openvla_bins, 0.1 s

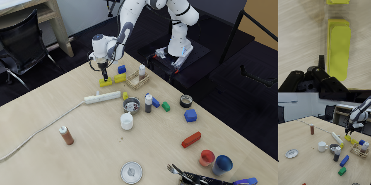R -258 -113 1461, 0 68 74, 33 69 -64, 66. Camera 1122, 0 -65 -76

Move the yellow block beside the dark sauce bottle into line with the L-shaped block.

128 128 128 128 127 127 191
